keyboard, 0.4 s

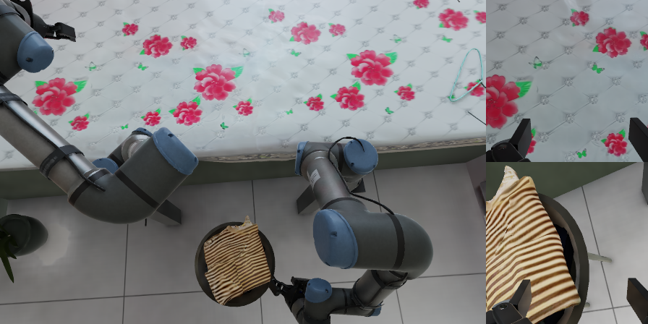R 141 1258 -70, -27 82 51, 92 37 -10, 87. L -557 699 619, -4 88 47, 100 -1 9, 88. Camera 1106, -1 95 32, 100 1 0

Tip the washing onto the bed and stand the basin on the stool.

R> d24 f41 w8 i1 q1 j6
